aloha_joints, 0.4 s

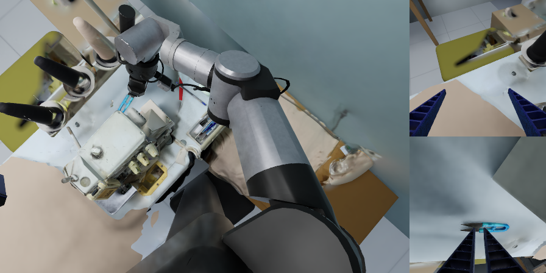R joints -58 -34 46 -50 -82 65 63, 473 -128 41, 2 37 -93, -66 70 26, 16. L joints -3 29 24 -126 46 74 103, 437 331 230, 78 -19 -60, -26 -97 -3, 103. Camera 169 -201 727, 2 -4 -100, -60 -80 2
[-0.051, 0.514, 0.420, -2.191, 0.808, 1.298, 1.791, 1.00, -1.015, -0.591, 0.799, -0.869, -1.431, 1.128, 1.095, 0.15]

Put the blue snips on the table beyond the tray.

[-0.051, 0.514, 0.420, -2.191, 0.808, 1.298, 1.791, 1.00, -1.040, -0.548, 0.831, -0.861, -1.390, 1.092, 1.005, 0.15]
